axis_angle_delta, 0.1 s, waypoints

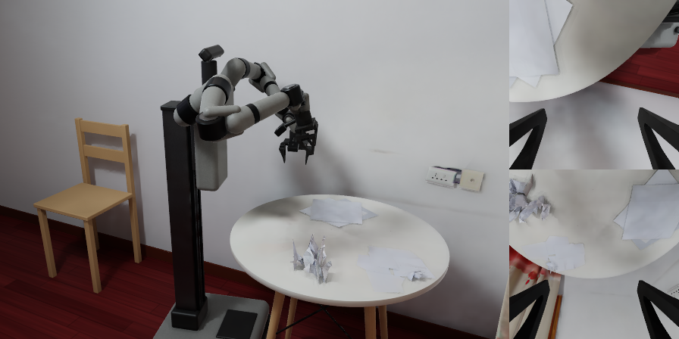R 442 -140 352, 30 5 -95, -2 100 4, 89. L 347 178 187, 0 -1 -100, -100 0 0, 89. Base. Camera 572 -1679 828, -20 92 -34, 98 21 0

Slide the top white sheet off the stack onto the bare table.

right position: 0.0 0.0 0.0; rotation: -0.39 0.85 -0.35 0.1
left gripper: 8.9
base: 0.2 -0.1 0.0
